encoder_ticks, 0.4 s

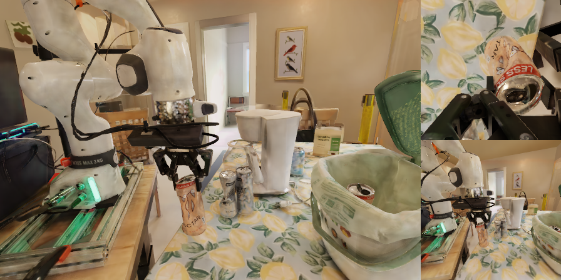R joints -32 -17 -1 -171 12 155 -113, 268 -165 185, 6 8 -99, -94 33 -2, 54. Camera 276 -625 426, 11 96 -27, 99 -13 -5
1683,1856,2037,102,2189,3809,758,54

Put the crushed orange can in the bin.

1660,1828,2053,92,2162,3782,792,53
